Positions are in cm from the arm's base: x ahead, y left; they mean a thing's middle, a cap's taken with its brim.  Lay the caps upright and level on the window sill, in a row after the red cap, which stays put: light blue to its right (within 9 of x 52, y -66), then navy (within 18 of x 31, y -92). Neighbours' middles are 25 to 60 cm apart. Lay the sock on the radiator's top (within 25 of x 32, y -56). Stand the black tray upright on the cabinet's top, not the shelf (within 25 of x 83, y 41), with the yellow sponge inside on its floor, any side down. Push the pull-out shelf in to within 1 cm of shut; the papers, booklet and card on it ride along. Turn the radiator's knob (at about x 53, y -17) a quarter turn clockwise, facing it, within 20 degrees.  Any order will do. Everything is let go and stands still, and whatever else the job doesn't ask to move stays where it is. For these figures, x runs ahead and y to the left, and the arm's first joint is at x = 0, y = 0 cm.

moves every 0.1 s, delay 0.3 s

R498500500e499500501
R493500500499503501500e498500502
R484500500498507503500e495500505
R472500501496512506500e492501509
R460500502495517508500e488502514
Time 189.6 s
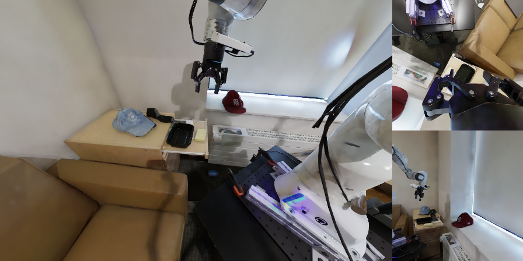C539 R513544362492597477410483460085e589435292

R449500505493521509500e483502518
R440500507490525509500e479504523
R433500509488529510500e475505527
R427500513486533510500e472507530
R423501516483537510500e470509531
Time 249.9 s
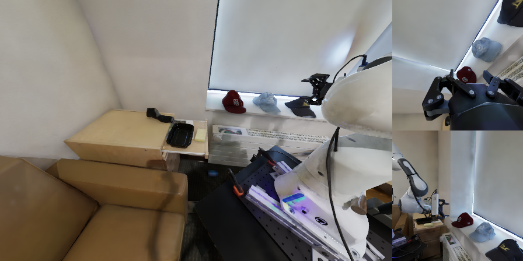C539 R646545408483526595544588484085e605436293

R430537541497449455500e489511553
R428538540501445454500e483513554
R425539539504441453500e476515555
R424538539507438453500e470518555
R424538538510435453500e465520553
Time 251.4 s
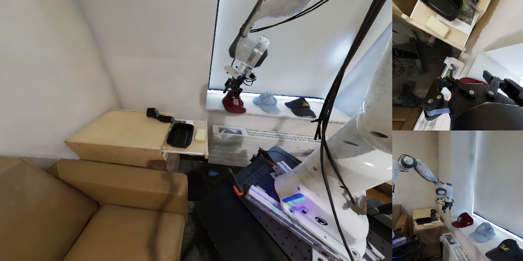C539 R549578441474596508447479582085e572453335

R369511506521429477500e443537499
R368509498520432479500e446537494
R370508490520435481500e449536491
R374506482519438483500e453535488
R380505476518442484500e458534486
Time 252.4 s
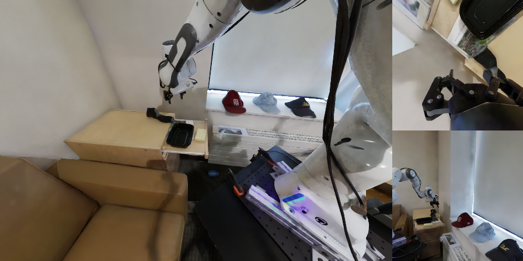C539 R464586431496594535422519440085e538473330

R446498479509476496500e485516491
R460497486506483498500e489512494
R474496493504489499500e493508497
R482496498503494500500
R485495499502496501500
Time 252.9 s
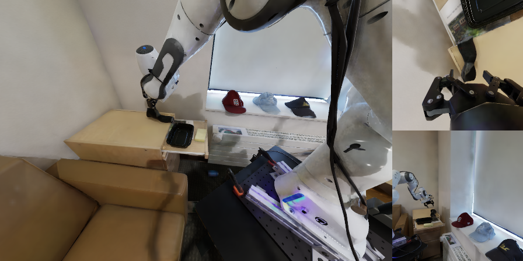C539 R440588419490589544455536418085e530480325

R486495498501497502500
R487496498501497502500
R488496498501497501500
R489497497501497501500
R491498497
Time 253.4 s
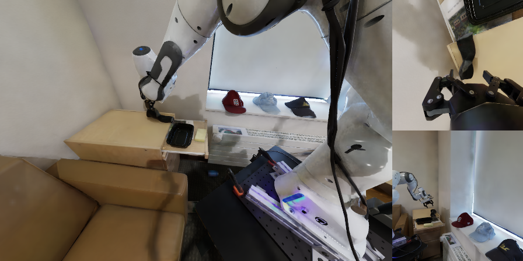C539 R438587419489589545458537417085e529481325

R494500497
R497500498
hold
hold
hold
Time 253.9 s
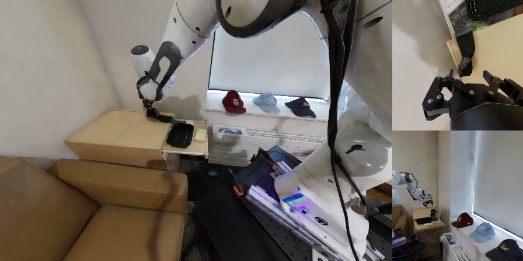C539 R435586418488588546460538417085e529482325

hold
R500514505500501500500
R499528510500502500500
R499528511
R497536516500503501500
R495540519500504502500
R495531516500504502500
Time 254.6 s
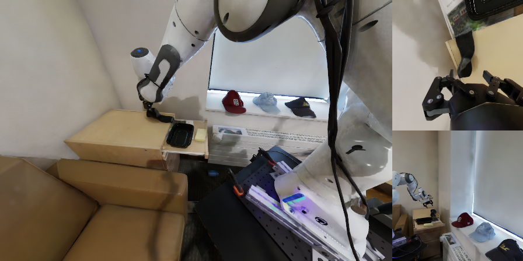C539 R435591419488588546461538416085e528485326

R493533519500503502500
R492535522500503502500
R492526518500503502500
R493526518500502502500
R493525516
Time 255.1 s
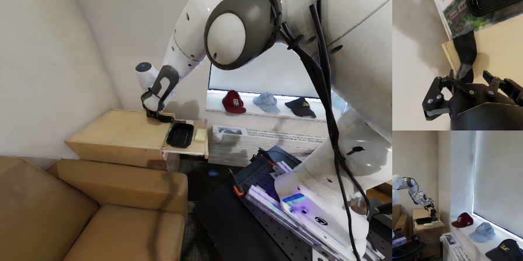C539 R435604424489588546460538417085e526496329

R493521514
R494519512
R495515510
R497511508
R498508506
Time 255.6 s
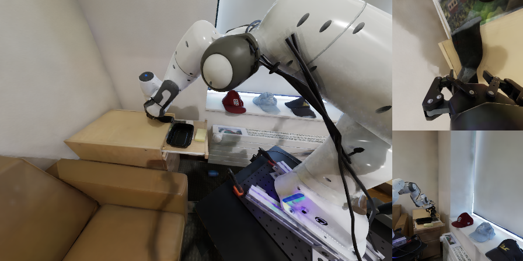C539 R433613429488587547459539418085e525508333

R499505504498502499500
R500503502497502499460
R501502501497502499460
R502501501497502499460
R503501501498501499460
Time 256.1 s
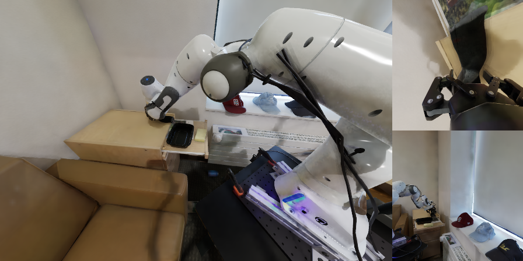C539 R432615431487587548458539418084e526514334

R503501500498501499460
R503502500498501499460
R503503498498501499460
R502503499499501499460
R502503499499500500460
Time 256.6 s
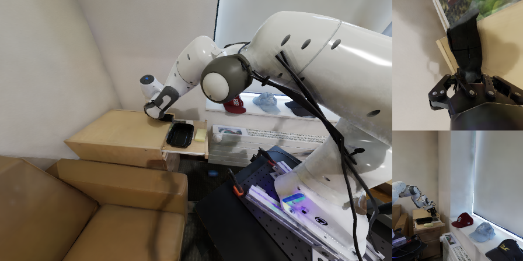C539 R431615431488587547458538418050e526515334

R501503499
R501503499
R501502499
hold
R503481496
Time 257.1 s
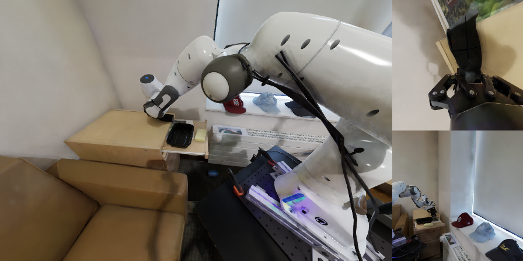C539 R432615431488588546457537418050e526514335

R506461492
R510442488
R513426484
R515418480500500500460
R519416477500500499460
R520438479500500498460
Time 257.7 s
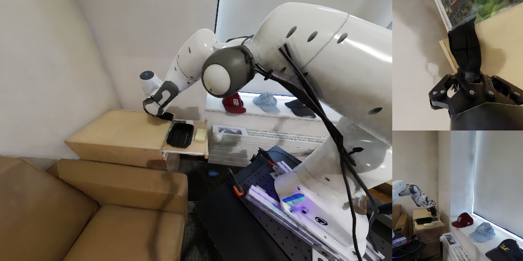C539 R432609432488588546457537418047e526509334

R520460482500500498460
R519479486
R517490490
R513492494
R510489496
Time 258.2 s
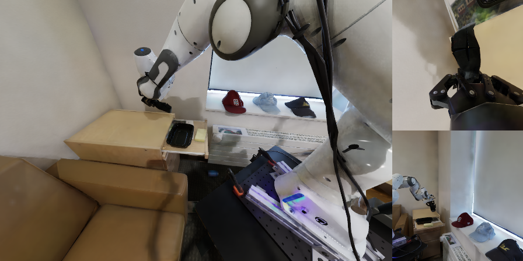C539 R433588428487588545457536417046e528490330

R508488497
R508492497
R508499497
R506505498
R503507499
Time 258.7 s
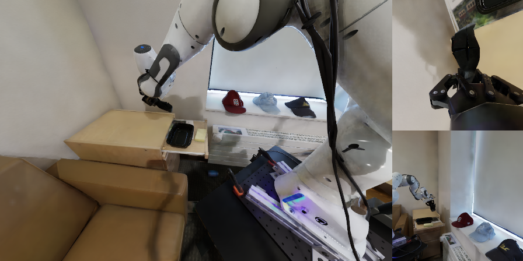C539 R435585426487588546458537417045e529486329

R500506501
R498503501
R497500502
R497500502
R497500503
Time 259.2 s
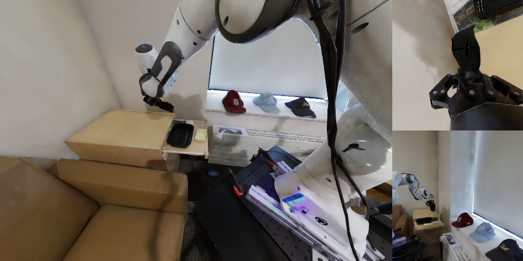C539 R438586425488588546458537417045e530484328

R497500503
R497500503
R497500503
R497500502
R497501502
R498502502
R499502502
R499502501
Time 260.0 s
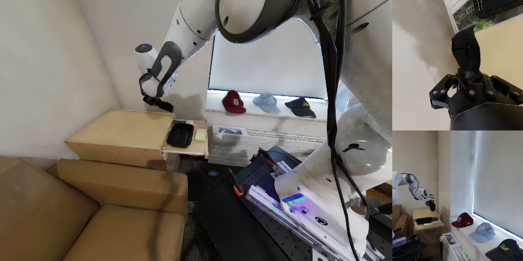C539 R437585425488588546457537418045e530484328

R500502501
hold
hold
hold
hold
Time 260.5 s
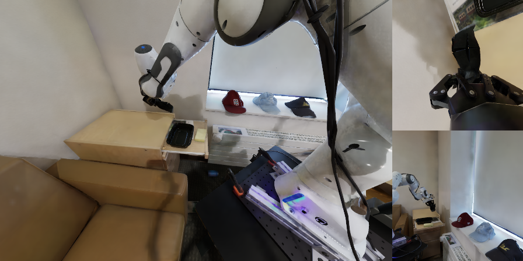C539 R436586426488588546457537418045e529485328

hold
R516500498
R531501496
R545502494499499499490
R542500491
R547496486
R550494483498498500490
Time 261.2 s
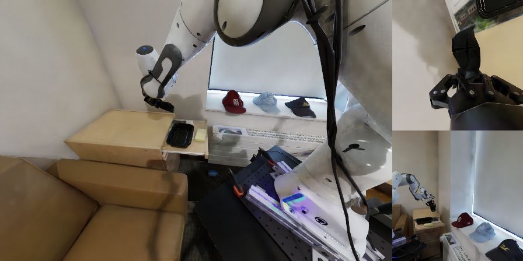C539 R441587428489588547457539418045e530483328

R555494480498497500490
R547494480497497500490
R549494479497497500490
R551494479497497500490
R555494479498496500490
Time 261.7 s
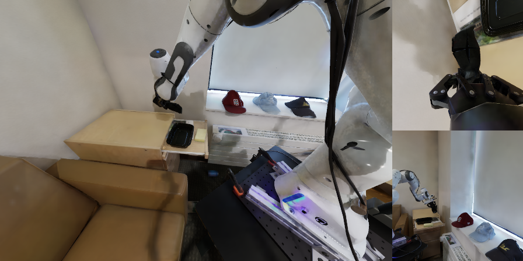C539 R455589428490588547458539418045e534476327

R546494481498496500490
R548494480498495500490
R549494479498495500490
R553495479498495500490
R545494480498496501490
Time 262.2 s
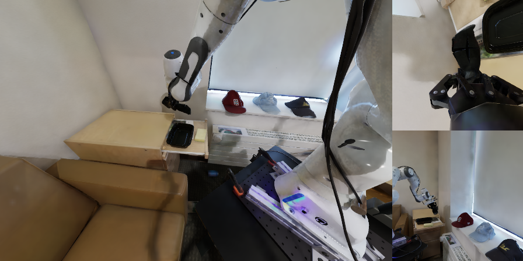C539 R470589426491588546458539418045e540468326

R546494480498495501490
R547494480498495501490
R552495480498495500490
R543494481498496500490
R544494480498496501490
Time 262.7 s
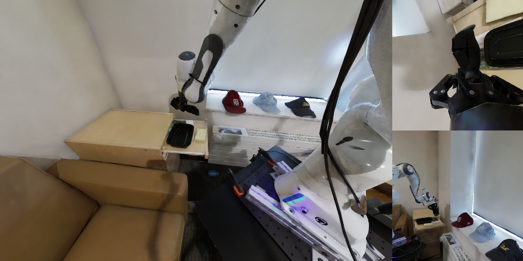C539 R484590425491588546460539417045e544463326

R545494480498495501490
R550496480498495501490
R542495481499495501490
R543495481499496501490
R543496481499496501490
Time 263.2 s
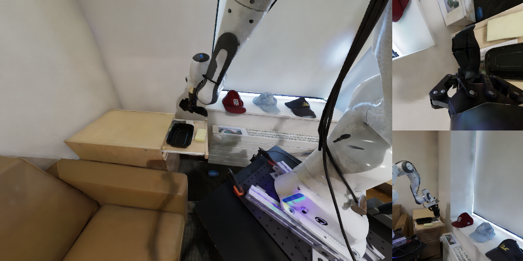C539 R501591423491589545461538416045e550458326

R547497480498495501490
R538496482498496502490
R540496482499496502490
R542496483499496502490
R546498481499495501490
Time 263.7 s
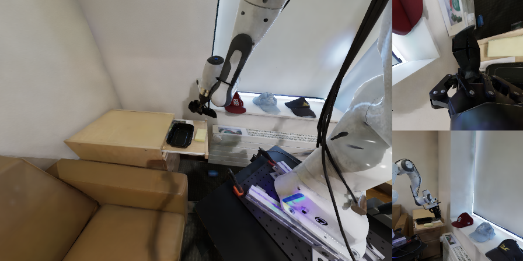C539 R516593422492589544463538415045e554456327

R537497482499496502490
R538497483499496502490
R539498483500496502490
R544499483500496502490
R536498484500496502490
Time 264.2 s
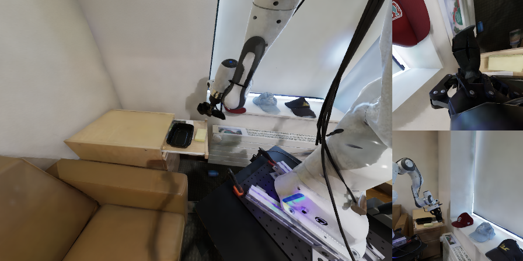C539 R531595421492590543463538415045e559455330

R537500484499496502490
R538501485500496502490
R542502485500496502490
R534501486500497502490
R535504487500497502490
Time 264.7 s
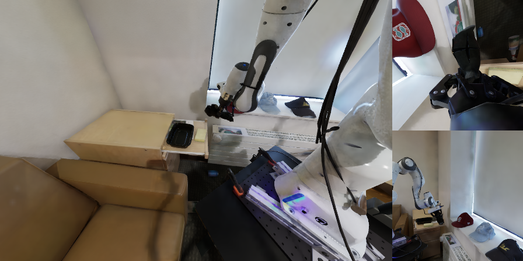C539 R544597419491590543464537414045e563454332

R536506488500497502490
R541509488500496502490
R533508488500497502490
R534508489501497502490
R535509489501497502490
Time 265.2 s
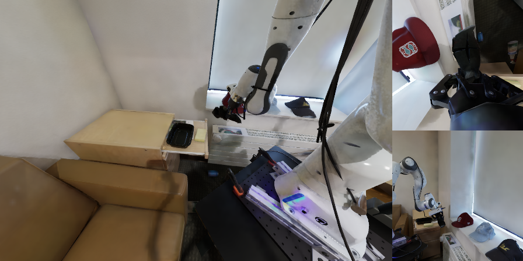C539 R561600418491590542465537414045e568455337

R538510489501496502490e525507517
R531508490500497502490e526504514
R533508490501497502490
R533508491501497502490
R535510491501496502490e532508516
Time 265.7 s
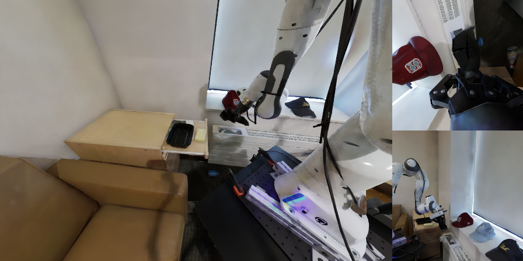C539 R576604417492590542465537414045e574459343

R527508492501497502490e531506513
R529508494501497503490
R531508496502497503490
R535509497502496503490
R527508498502496502490
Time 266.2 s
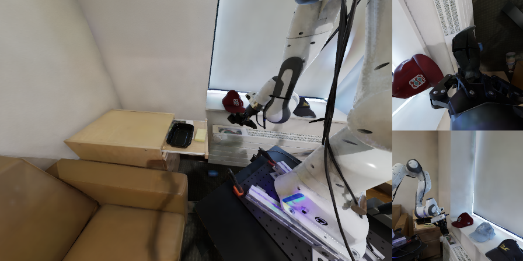C539 R590609415492591541465536414045e583462348

R528509499502497503490
R529509500503497503490e543510507
R533510500503497503490
R527507500503497502490
R529507500503497502490
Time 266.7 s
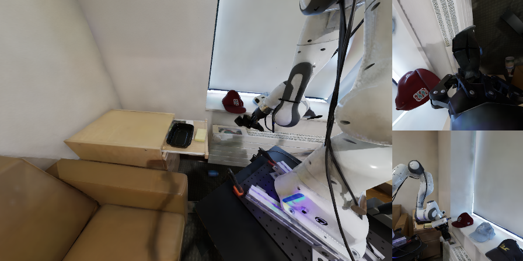C539 R603613414492591541465535413045e593465352

R529508501503496502490e545511499
R532510502503496503490e551513497
R525508502502497502490
R529511505502497501490
R528514509502497501490e545516493
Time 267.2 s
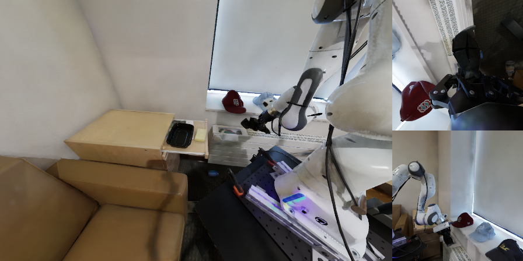C539 R618617413491591541465536413045e608469353

R525516512501497501490e545517492
R526520518501497501490
R527523523502497501490
R522521524502497501490
R516525530e538532494
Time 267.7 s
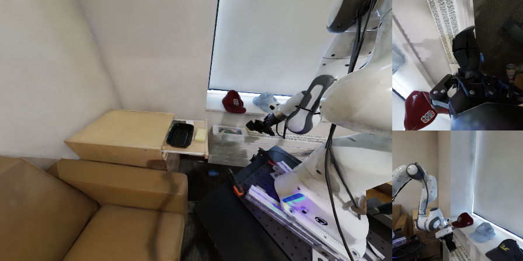C539 R629623414490591541465535413045e622475352

R511527534e539535493
R508525535
R507525535502500502490
R506523531502501502490
R504521528503501502490
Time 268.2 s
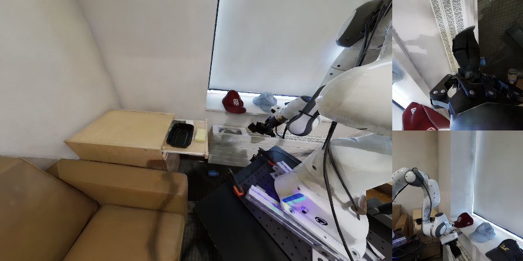C539 R639633423490591540467535412045e637486350

R502517524503500502490
R499515519e515524495
R497512515
R497510510
R496509508
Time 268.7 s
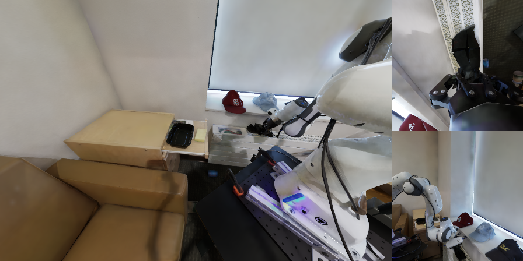C539 R642641431490590541466536413044e645497349

R496508507
R496508507
R496508507
R496506506
R496504505
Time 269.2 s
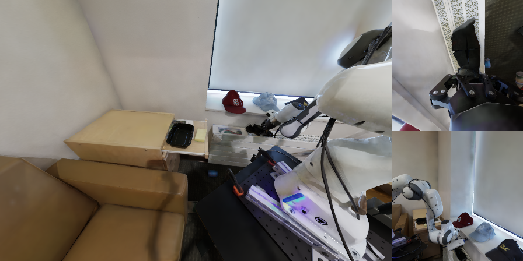C539 R643645433489590542466536413044e647501348

R495503503
R494502502
R494502502
R494502502
R494502501
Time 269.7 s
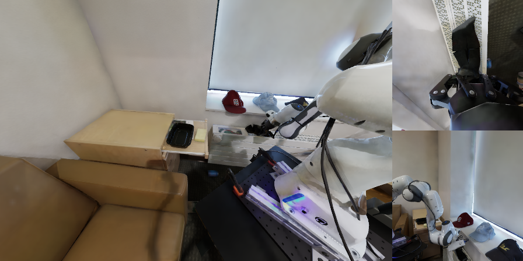C539 R643646434489590543466537414044e648504348

R495502499
R496502498
R497501498
R497501498
R498501497
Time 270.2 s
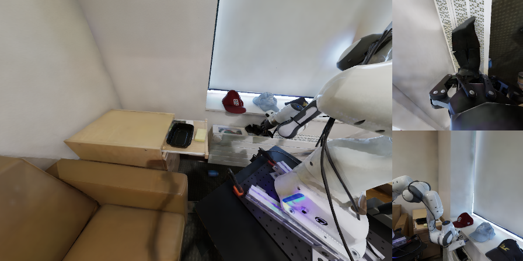C539 R642646435489590543467537414044e648504348

R498501497
R499501497
R499501497
R499500498
R499500498
R499500498
R499500498
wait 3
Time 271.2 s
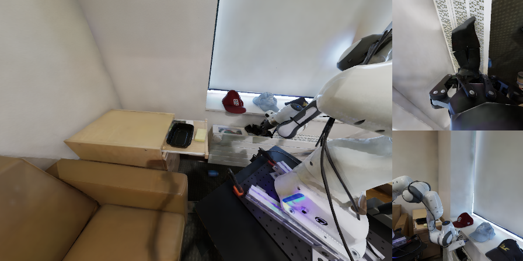C539 R642647435488590543467537413044e648505348

hold
R501499500500500500540
R501499500500500500540
R501499500500500500540
R500497502501500500533
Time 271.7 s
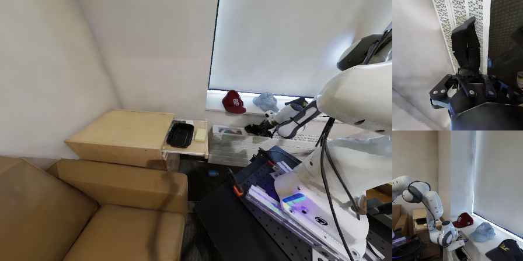C539 R641647435488590543467537413044e648505348

R501495505502501500524
R503494505501501500516
R503494505502501500507e499498501
R503494505
R503494505
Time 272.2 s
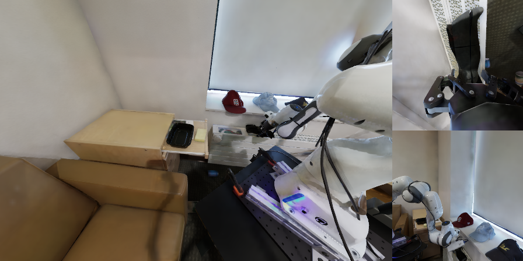C539 R641648433488590541467535413085e648505348

R503495505
R503496504
R502496503
R501498502
hold
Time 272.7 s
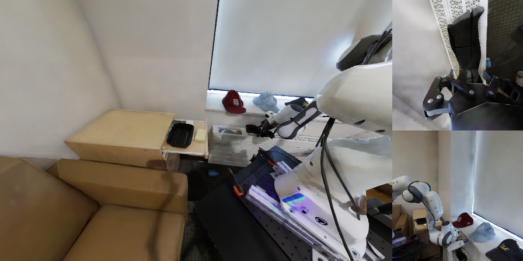C539 R641647434488590543466537413085e648505348

R502482491
R503464481
R500450470497501499500
R496442460494502498500
R486442452490505497500
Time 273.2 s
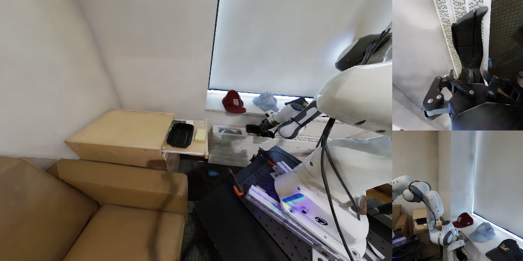C539 R642644435488589544466538414085e646500348

R476445446488506496500
R468450441485508495500
R463452440484510494500
R463454438483511493500
R466456435482511493500
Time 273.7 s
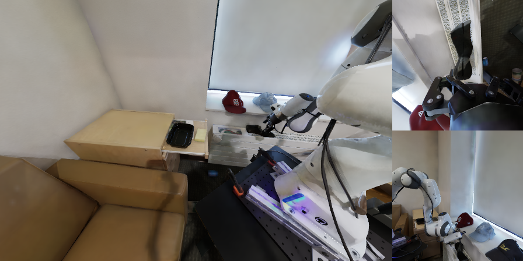C539 R640628425492591540464534413085e641483345

R477468447486508494500
R487481459490505496500e482466474
R497492470493503498500e490481484
R501501478494502499500
R501505483495500499500
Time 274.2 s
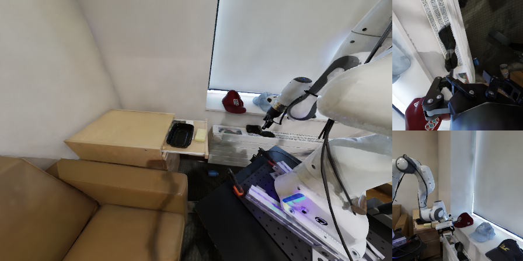C539 R627612411502597526456524413085e626461339

R500505486496498499500
R500503490497498499500
R500501494498498499500
R501499498
R500498500
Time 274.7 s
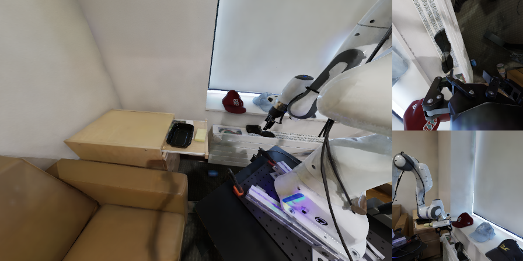C539 R628612406503597523453521414085e624457336

R499498501
R499499501
hold
hold
hold
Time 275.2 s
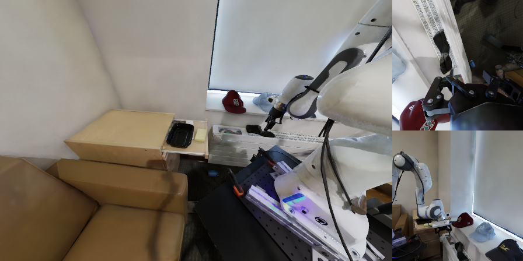C539 R628612405503598521455521413085e623457336

hold
R498500502e500501501
R492500506500504501500e495500504
R483500512499508501500e488500507
R471500518499514501500e479500512
R457499523498519502500e469499516
R445497528498524502500e459499518
R435496531499528502500e452499518
R425495530499531502500e446499516
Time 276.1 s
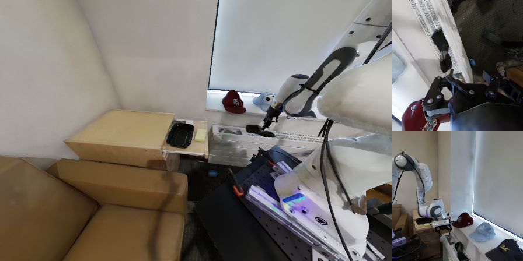C539 R621612408503598520446518418085e618456338

R417495526499534503500e442499513
R411495520498537503500e438500509
R405494512498538503500e437500504
R400494504498538503500e436500499
R397494494498538504500e437500494
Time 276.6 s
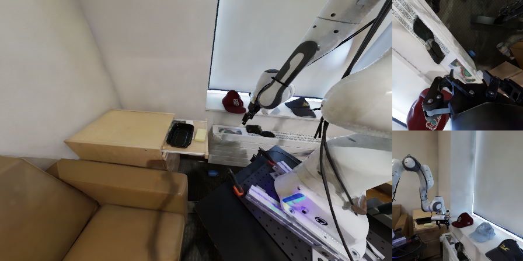C539 R594610415504599515422513438085e603455342

R398494486497537504500e440500489
R402494478496535503500e444501486
R408494473496533503500e449501483
R417495470496531502500e455501482
R428495470496528501500e462501482
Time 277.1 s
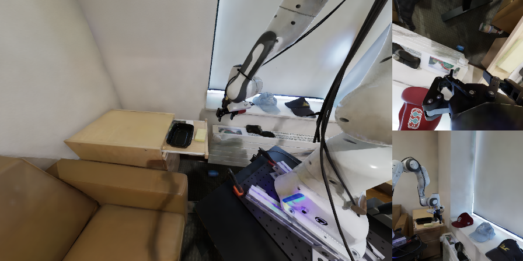C539 R553608411502600508403504478085e580455340

R442496473496524501500e468502484
R456497480497519500500e476502487
R473498490498514500500e483502492
R488499500500510499500e490503497
R498500507501507498500
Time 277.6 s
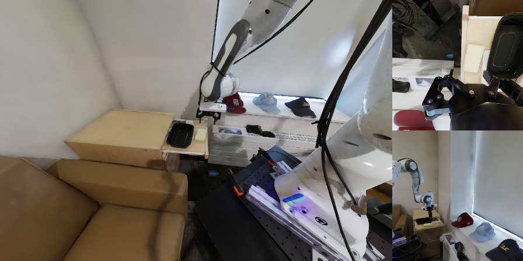C539 R519606394499600500401499512085e565454333

R502500510501505498500
R502500510501504498500
R501500509501503498500
R500500508501503499500
R500501507
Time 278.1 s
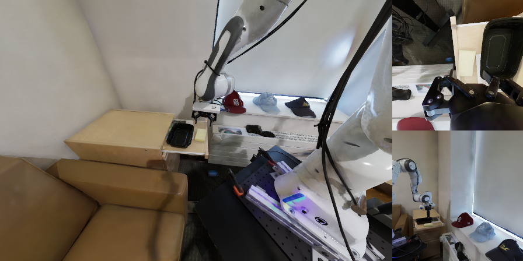C539 R516606392499600499402499518085e562454331

R500502505
R500503503
R500503502
R500504501
R500504501
